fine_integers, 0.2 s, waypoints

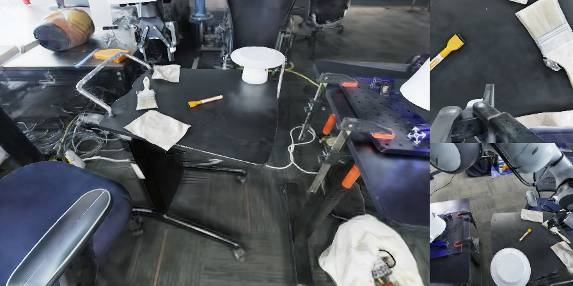R 693 -153 111, -8 24 -97, 98 -14 -11, 80. Camera 438 463 377, 10 -71 -70, -99 -13 -1
69255,-15345,11093,-22086,-18885,-1424,8029

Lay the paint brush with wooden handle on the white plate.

73143,-12090,8135,-19183,-24039,-343,7993
